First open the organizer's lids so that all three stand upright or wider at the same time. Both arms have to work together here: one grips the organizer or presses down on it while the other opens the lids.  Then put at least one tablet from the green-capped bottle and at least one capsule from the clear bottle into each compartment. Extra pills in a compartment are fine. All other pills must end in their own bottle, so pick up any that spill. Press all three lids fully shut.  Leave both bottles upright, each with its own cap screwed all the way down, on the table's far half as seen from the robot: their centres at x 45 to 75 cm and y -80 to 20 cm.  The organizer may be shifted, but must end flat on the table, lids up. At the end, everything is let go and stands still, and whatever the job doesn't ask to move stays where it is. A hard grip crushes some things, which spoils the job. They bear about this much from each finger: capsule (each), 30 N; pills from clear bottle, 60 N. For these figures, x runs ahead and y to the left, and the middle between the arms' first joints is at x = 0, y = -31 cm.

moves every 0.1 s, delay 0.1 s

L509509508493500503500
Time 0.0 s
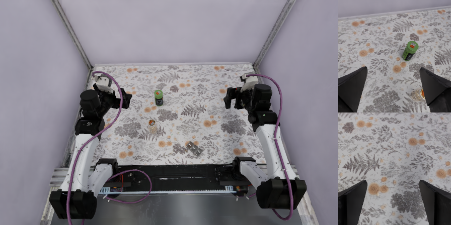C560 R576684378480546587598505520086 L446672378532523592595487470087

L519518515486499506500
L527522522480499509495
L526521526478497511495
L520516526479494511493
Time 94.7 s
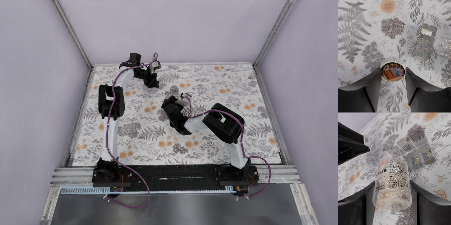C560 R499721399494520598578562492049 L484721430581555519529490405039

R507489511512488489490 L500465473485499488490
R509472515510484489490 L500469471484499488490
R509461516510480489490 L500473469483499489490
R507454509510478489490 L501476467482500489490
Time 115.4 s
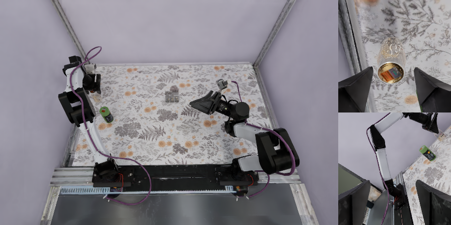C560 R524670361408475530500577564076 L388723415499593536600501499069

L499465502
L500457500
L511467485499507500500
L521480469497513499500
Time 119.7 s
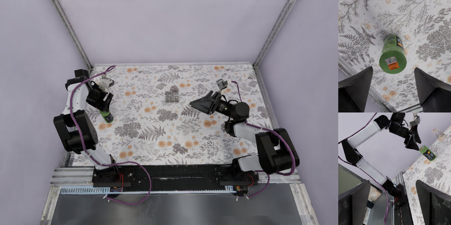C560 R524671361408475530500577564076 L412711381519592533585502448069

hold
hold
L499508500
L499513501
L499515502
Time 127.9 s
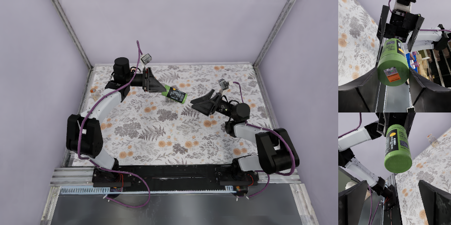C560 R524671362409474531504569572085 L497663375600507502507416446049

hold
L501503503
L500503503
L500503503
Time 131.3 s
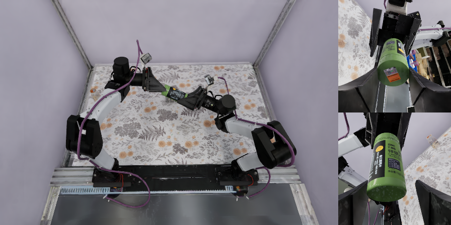C560 R510670367408476533506572570075 L497662374600507501506416446049

R498491500503500501500
R500495499
R500498499
hold
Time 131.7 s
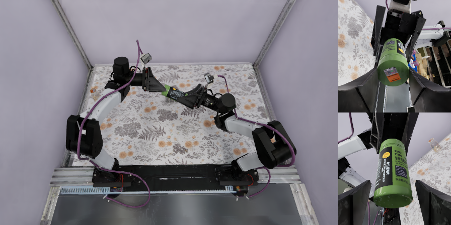C560 R509667367409475532505570572075 L497662374600507501506416446049

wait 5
R500498499
hold
hold
hold
hold
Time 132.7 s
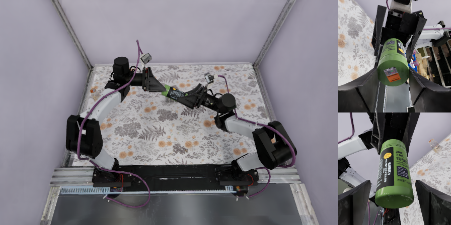C560 R509667367409474532505569572075 L497662374600507501506416446049

hold
R500500500500500500460
R500500500500500500460
R500500500500500500460
R500500499500499500460
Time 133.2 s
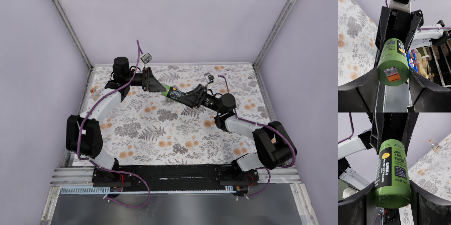C560 R509667367409475532506570572049 L497662374600507501506416446049

R500500499500499500460
R500500499500499500460
R500500499521506493490
R500500500542512485490
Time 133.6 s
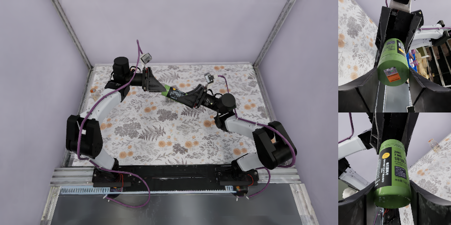C560 R509667367409475532506569572049 L497662374600507501506416446049

R501500500560517478490
R501501500570521474490
R501502500575522472490 L500503500
R501503499577523472490 L500503500
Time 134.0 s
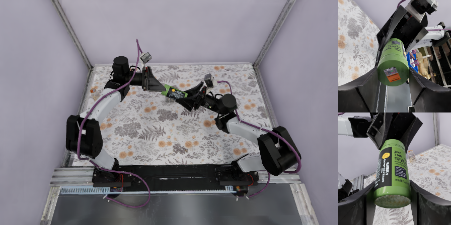C560 R509666368409475532526524593049 L497662374600506501506417444049

R502503499579523471490 L501504499
R502502498579523471490 L501503499
R502502498558516479490 L501503499
R502502498537510486490 L501503499
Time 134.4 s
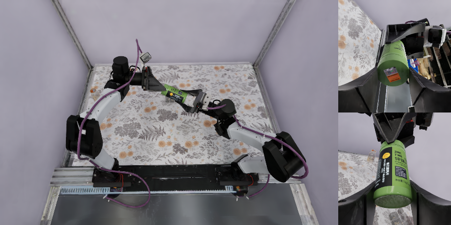C560 R509666369409475533541451577049 L497661375600506501506417444049

R502503498520504493490 L501503499
R501503497511502497490 L501503498
R501503496506500499490 L501503497
R500503496504500500490 L501503497
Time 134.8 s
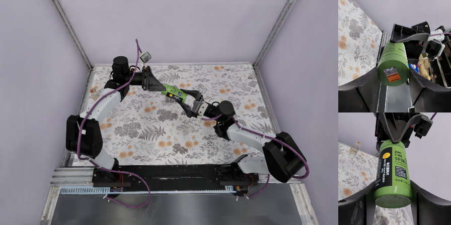C560 R509666369409476533540432562049 L497662375600507502507417444049

R500502496 L500503497
R499502497 L500502498
R499501497
R499500498
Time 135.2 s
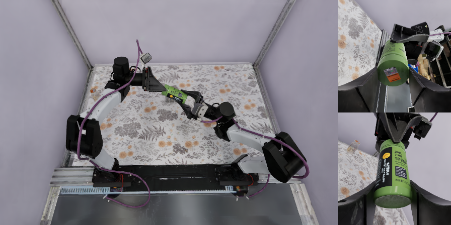C560 R510666369409476533540430559049 L497662375600507501506417445049

hold
hold
hold
hold
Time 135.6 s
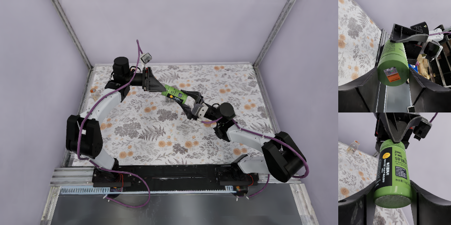C560 R510666368409475533541430559049 L497662374600507501506417445049

hold
R503500498
R506501498
R512503496
R518504495
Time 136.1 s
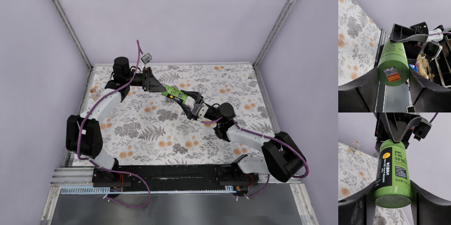C560 R510667368409475533541430559049 L497662374600507501506416446049

R524506491 L493506510505499502490
R527507490 L487512518509499505490
R521515499500501499490 L485521527514500508490
R514524509499502499490 L483526535518501510490
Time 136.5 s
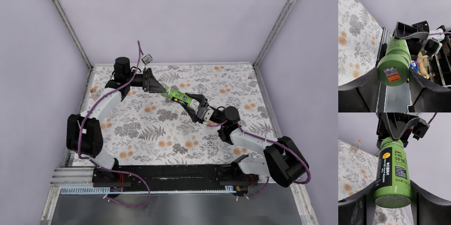C560 R516668365409474531540430559049 L496665376599510501509417446049

R508528513497503499490 L486521525516502508490
R504534518493510499490 L488525522517502508490
R503529519492517500490 L488527521518503509490
R505520519494518501490 L490518521517502507490
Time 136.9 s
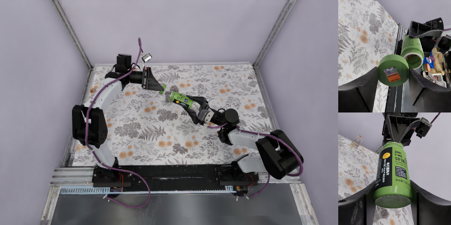C560 R516675367409475533541430559049 L493674384598519502516424437049

R506525524492522500490 L489521526518502508490
R509531530491527499490 L488524526518502508490
R510528527492524498490 L490517523517502506490
R510531528492526498490 L490520526518502507490
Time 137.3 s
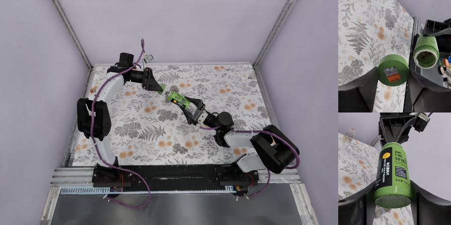C560 R514681370414476546549434557049 L491683391596528503521434428049

R513530531492529498490 L489522528519502508490
R511525526493525499490 L491514526518502506490
R511526527493526499490 L491518529518502507490
R513520530495529500490 L490521531519502508490
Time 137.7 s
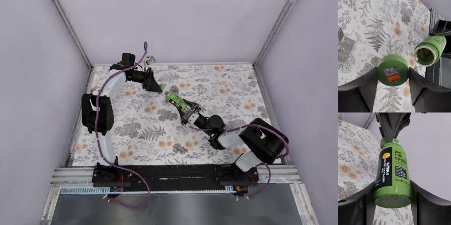C560 R513691374424483562557438553049 L490691397593536505525445420049

R511513527497525500490 L491514528517502506490
R509513528496526500490 L491518531518502507490
R510510530497528502490 L490521532519502508490
R508507526498524502490 L492514530517502506490
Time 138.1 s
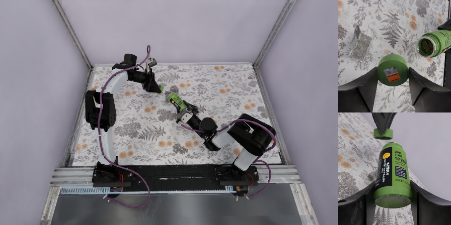C560 R513699379437489576566440545049 L488700403590543507528456414049

R507515526496525501490 L491517532518502507490
R510518526495527500490 L492519536520502508490
R508511523496523501490 L493512533519502506490
R508517523495524500490 L493515537521502507490
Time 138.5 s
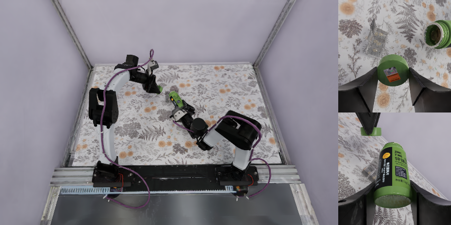C560 R512704384452492588573441534049 L486708409586550510530467410049

R509521523493526500490 L494517539522503507490
R508519520494522500490 L496510536521503505490
R507527519492522499490 L496513538521503506490
R509528518492522498490 L496513538521503506490
